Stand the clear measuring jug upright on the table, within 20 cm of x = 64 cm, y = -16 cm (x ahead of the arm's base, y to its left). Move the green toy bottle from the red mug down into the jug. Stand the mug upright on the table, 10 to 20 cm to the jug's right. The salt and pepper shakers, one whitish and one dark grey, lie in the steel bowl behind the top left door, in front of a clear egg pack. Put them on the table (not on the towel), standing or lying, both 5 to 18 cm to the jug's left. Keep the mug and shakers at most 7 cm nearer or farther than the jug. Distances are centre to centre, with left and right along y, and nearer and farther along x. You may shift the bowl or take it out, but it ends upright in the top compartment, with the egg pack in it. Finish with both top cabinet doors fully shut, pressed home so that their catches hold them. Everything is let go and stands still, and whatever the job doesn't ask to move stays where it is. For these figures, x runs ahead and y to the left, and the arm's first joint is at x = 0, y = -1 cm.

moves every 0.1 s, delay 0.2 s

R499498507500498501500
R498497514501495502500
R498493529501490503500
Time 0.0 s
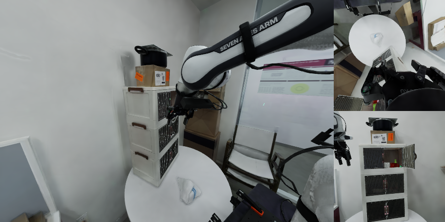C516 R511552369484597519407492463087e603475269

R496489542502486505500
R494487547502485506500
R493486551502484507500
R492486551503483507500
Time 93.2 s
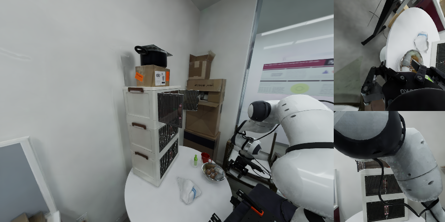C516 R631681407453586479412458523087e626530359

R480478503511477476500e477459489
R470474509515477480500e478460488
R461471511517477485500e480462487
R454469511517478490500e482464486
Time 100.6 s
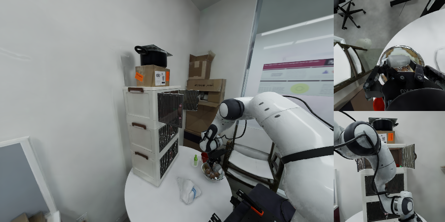C516 R606678422530592474409519463073e591527365

R497494485499500503490
R497493488499500503490
R497492492
R498492496
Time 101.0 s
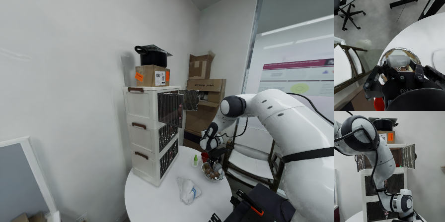C516 R606676420529592473409518463073e591523363

R499495499
R500498501
hold
R500503501
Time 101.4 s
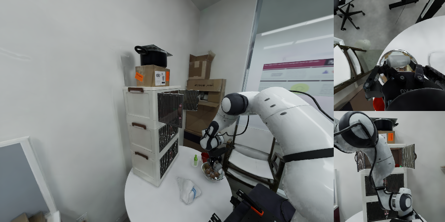C516 R605673418528592472409516462073e592520362

R500504501
R499503501
R499503502
R500503502
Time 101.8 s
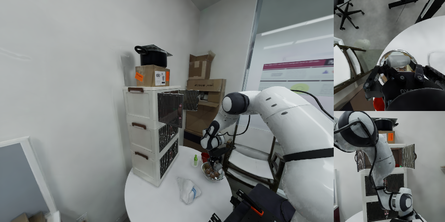C516 R605673418527592473409516463073e592520362

R501503502
R501503502
R501503502
R495504505501502500490
R488506507503505500490
R475508514506509500490
R464510518508513501490
R463510519508514500490
R460509521508515500490
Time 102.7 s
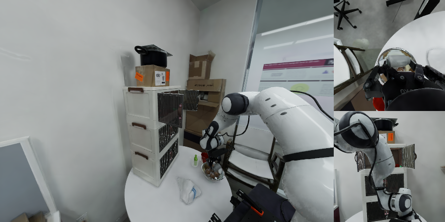C516 R601675419524594475407515467073e592521362

R459508523508516500490
R459507525508516500490
R459507526509517501490
R458507528509517501490
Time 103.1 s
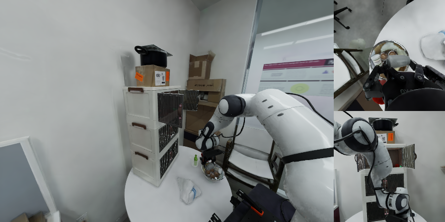C516 R590677425519596479403516482073e588523363

R460507526509516501490
R460507527509517500490
R459507528509518501490
R462507526508517500490
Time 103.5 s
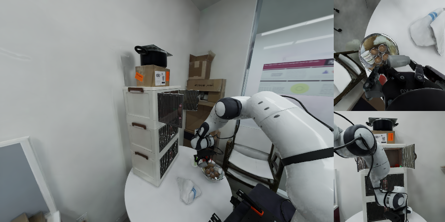C516 R577678432514598486401514499073e584526364

R462508527508518501490
R462509529509519501490
R469509525508517500490
R469512526508518500490
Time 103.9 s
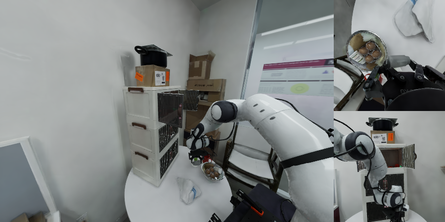C516 R566679439510599492402511517073e579530364

R468515528509521500490
R470521529509524501490
R473526528509525501490
R482534521507521501490
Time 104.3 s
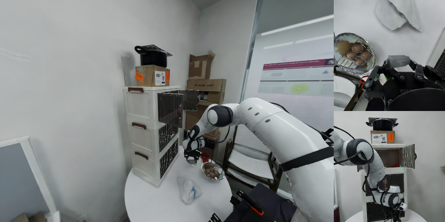C516 R556682445506600498407506536073e575536365

R490538516505516500490
R496536512504511500490
R499532510503507499490
R499526509502504498490
